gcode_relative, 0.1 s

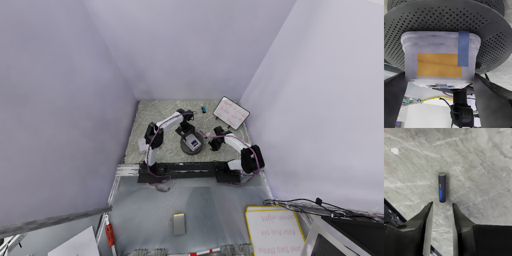R 175 -209 40, 1 32 -95, 87 -47 -15, 23. L 248 13 121, -16 -14 -98, 68 -74 -1, 84. Camera -160 12 972, 50 -3 -87, 1 -100 3

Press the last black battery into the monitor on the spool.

T1 G91 G1 X-0.4 Y0.8 Z-2.5 A0.0 B0.0 C0.0 S24.4
T2 G91 G1 X0.0 Y0.0 Z0.0 A0.0 B0.0 C0.0 S42.5
